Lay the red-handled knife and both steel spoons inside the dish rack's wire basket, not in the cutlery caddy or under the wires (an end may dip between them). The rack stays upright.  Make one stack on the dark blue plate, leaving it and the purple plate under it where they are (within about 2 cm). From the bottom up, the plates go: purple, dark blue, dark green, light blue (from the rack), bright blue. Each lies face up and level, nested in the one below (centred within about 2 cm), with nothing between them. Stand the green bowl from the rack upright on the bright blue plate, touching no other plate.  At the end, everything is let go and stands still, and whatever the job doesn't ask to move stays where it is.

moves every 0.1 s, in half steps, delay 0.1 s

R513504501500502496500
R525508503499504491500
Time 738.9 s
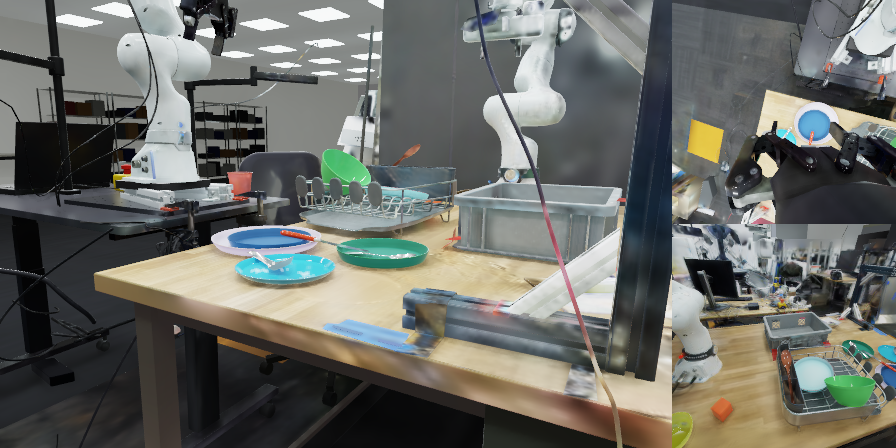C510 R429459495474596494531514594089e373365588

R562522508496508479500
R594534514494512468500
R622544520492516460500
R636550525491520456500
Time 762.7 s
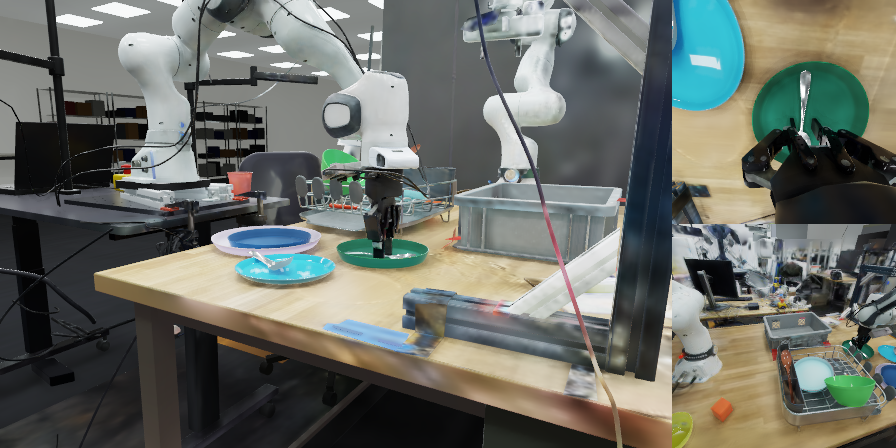C510 R519559478500600500548500588035e446425541

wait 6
R497500502500500500466
R497500502500500500466
R497500502500500500469
R497502507500500500479
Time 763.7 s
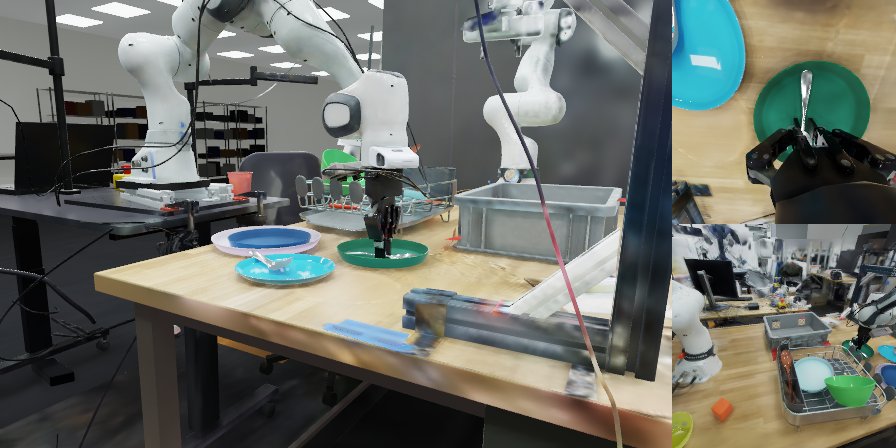C510 R519559478500600500548500587011e446425541

R497502507501500502490
R497502507501500502492
R497502507501500502493
R497502507501500502493
R497502507
R497502507
R497502507
R496502505
R496484505
R496468505
R497422514
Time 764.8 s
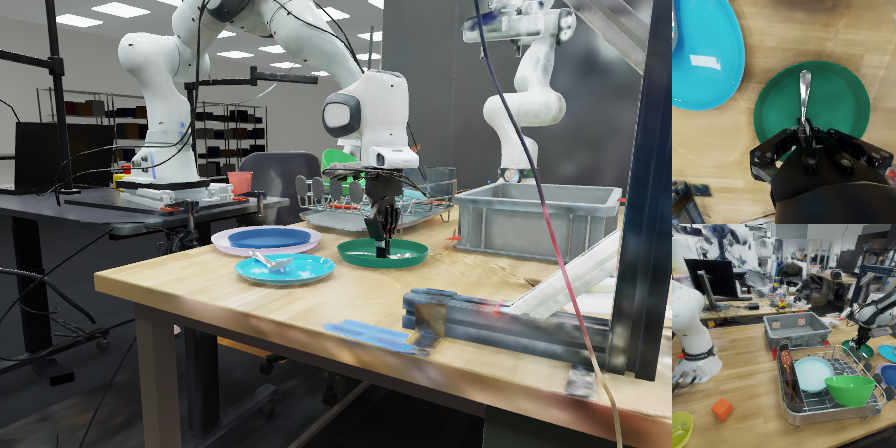C510 R519559478500600500548500587008e446423542

R497378518498502501493
R496338543493504504493
R491314567491506508493
R483324603484508512493
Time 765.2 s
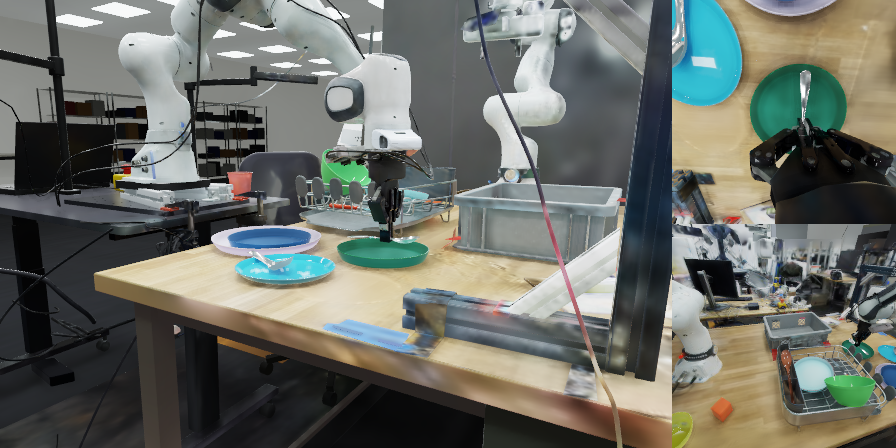C510 R522545484500600499550500587008e445414547

R475346629479510516493
R470374647477510517493
R467396653476512518493
R468406651476512518493
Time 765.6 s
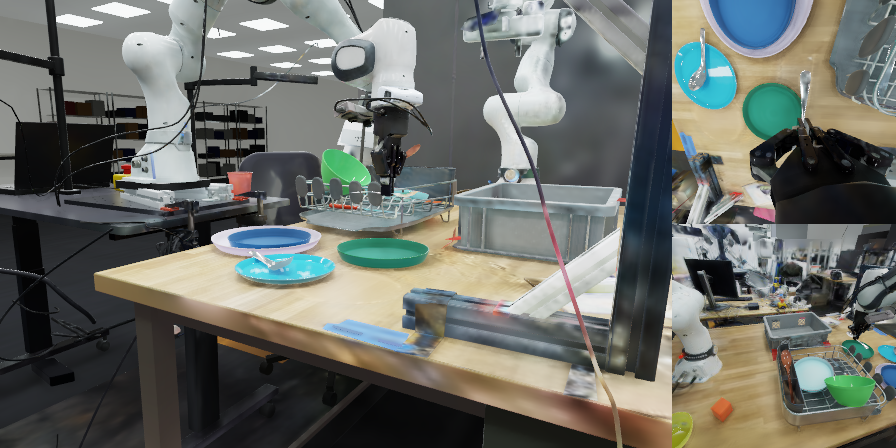C510 R523527507493599491553511584008e442397563

R470408644475514516493
R476412638474514514493
R480416636474514514493
R483448612476512511493
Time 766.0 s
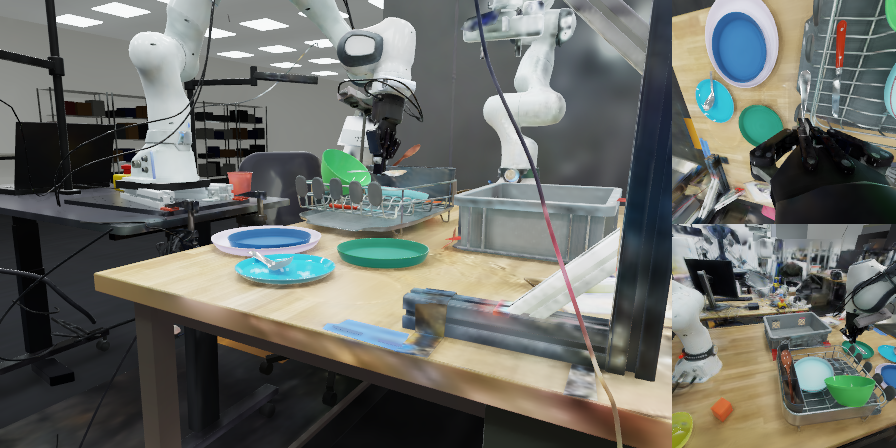C510 R521519533483597481557525578008e439389577

R489478587478510509493
R491508541483508506493
R495524503488506503493
R501516476491502501493
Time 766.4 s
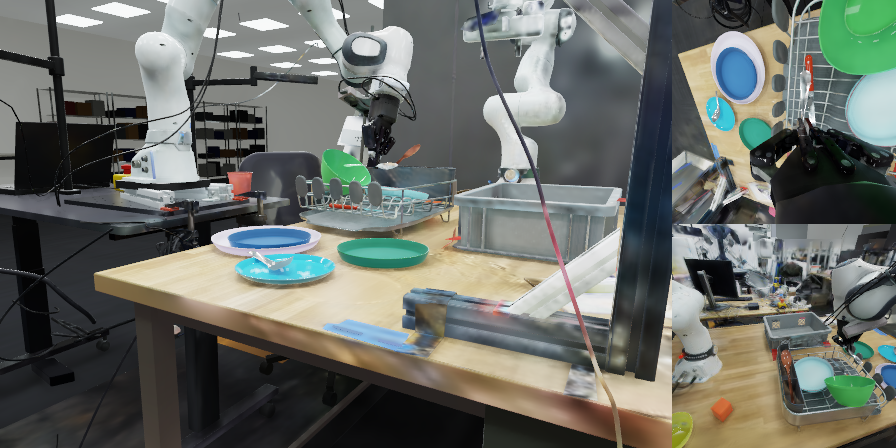C510 R518520550478595476559532574008e438387585

R508504464493500500493
R515492464493500497493
R520484468492498495493
R522482472492498495493
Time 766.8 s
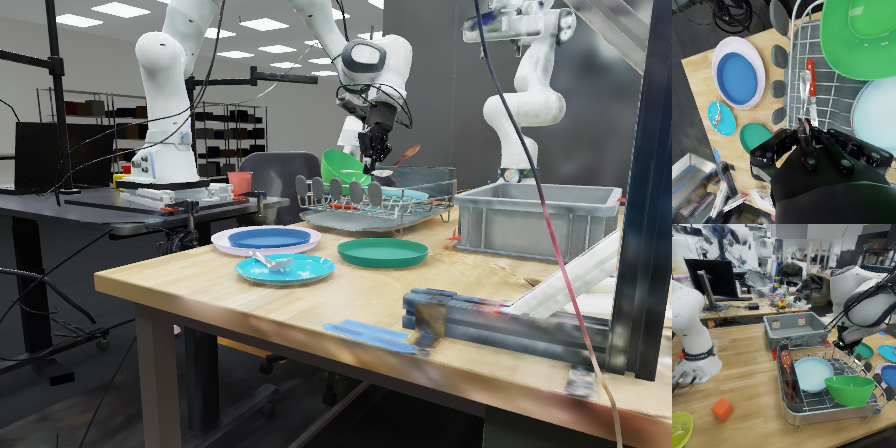C510 R517523549476594476559534573008e439388586

R522482472492498495493
R521484477495500496493
R516488485
R510494494
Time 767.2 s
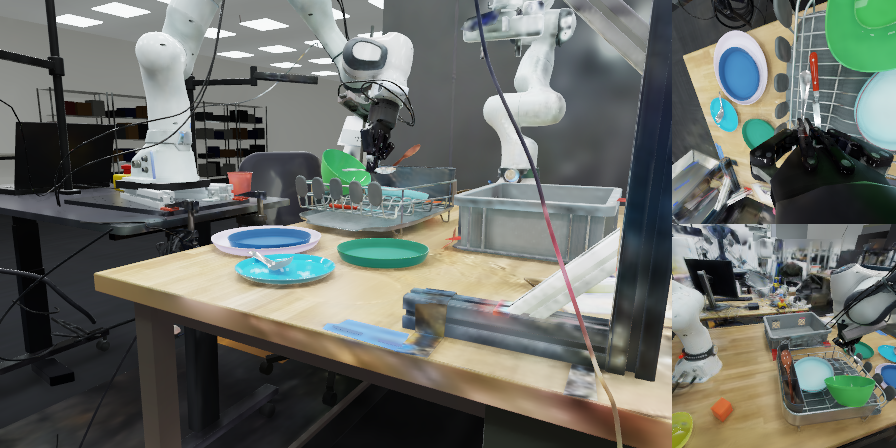C510 R519520545478594473559535573008e439388585

R503500498
hold
R498504501
R498504501
hold
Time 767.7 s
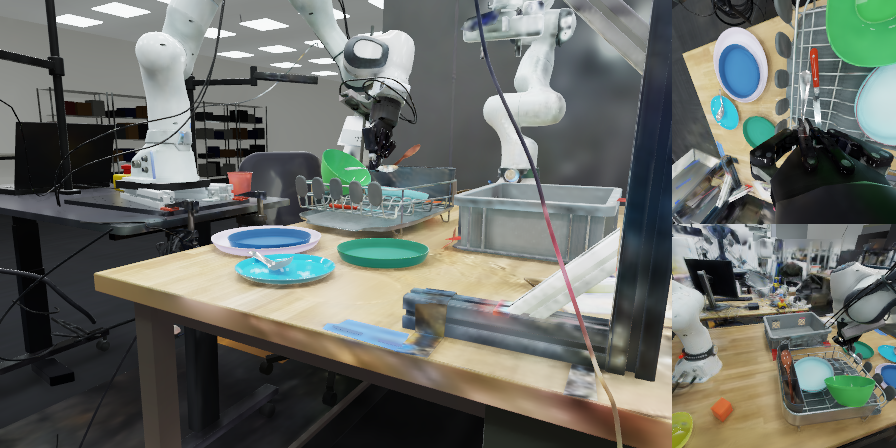C510 R519520545478594473559535573008e439388585

hold
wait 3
R501512502
R500526500
R503558498498502501493
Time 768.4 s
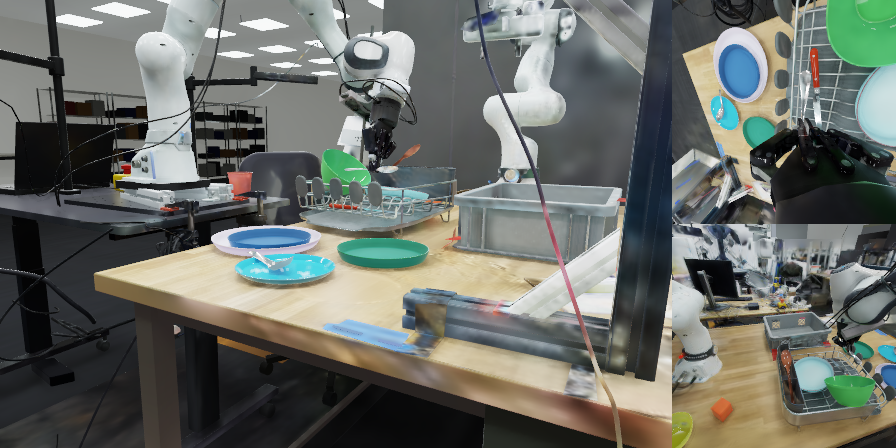C510 R519521545478594473559535572008e441390585

R505584497497504502493
R508598497
R510602496
R511590498
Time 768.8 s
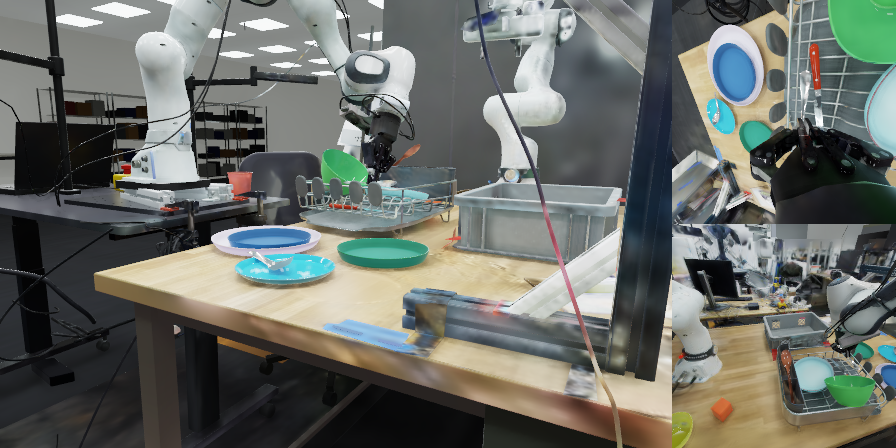C510 R519533544476593471560538571008e445395586

R510574501
R511554502
R509538504
R509522504
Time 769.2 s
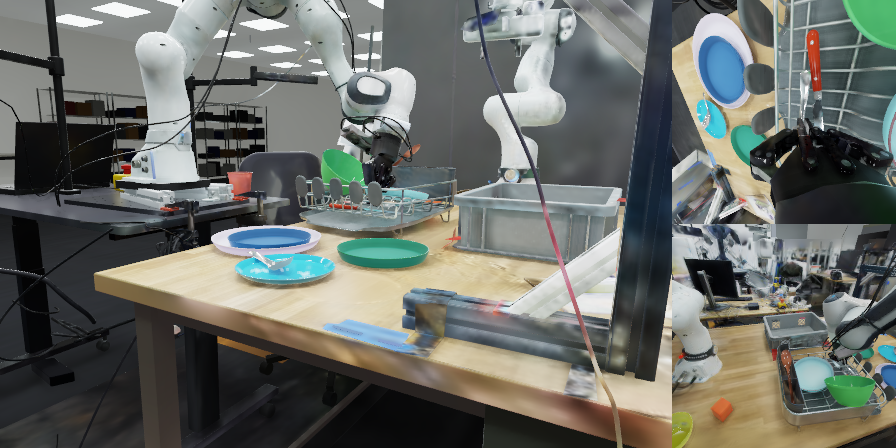C510 R519543544475592470559539571008e450401586

R508512505
R506506506
R506502506
R503502505503502498514
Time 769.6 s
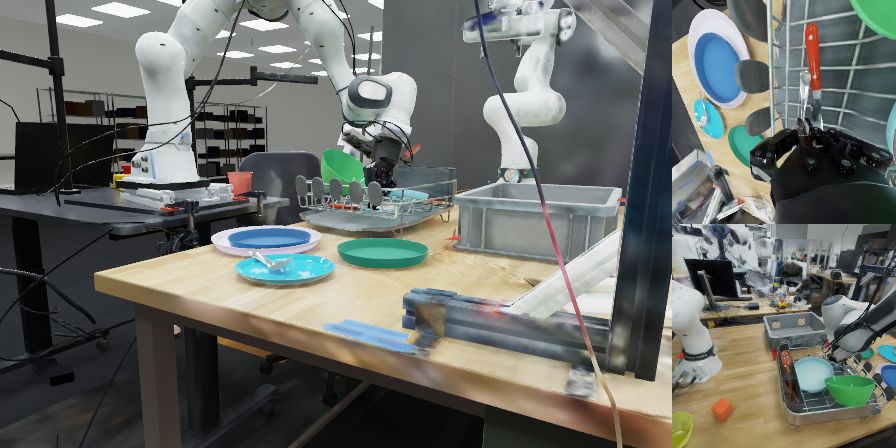C510 R520544544476592470559539571008e451403586

R502504506503502498511
R500504504503502498511
hold
hold
